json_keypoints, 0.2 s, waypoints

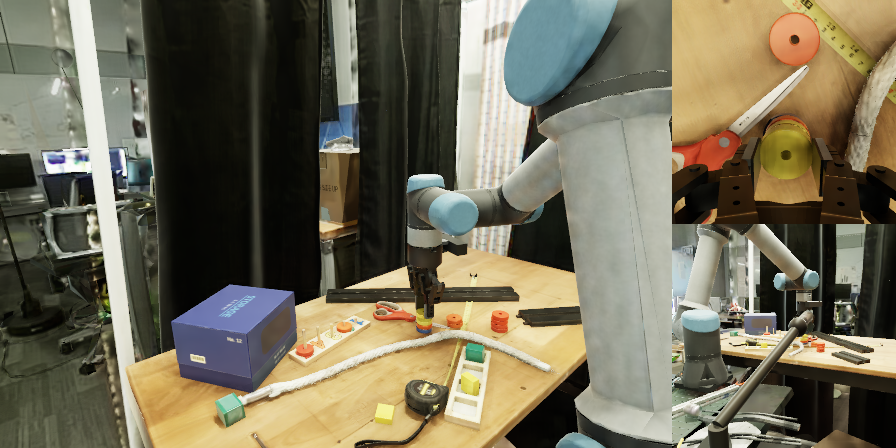R 524 -199 60, 0 -1 -100, -88 48 0, 33. Camera 79 500 466, 70 -67 -24, -70 -71 -5
{"arm": {"points": [524.1, -198.3, 179.7, 547.5, -211.8, 59.8, 501.0, -186.2, 59.6]}}

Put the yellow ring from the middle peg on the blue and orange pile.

{"arm": {"points": [524.3, -198.7, 175.8, 554.2, -215.3, 55.8, 494.8, -182.4, 55.7]}}
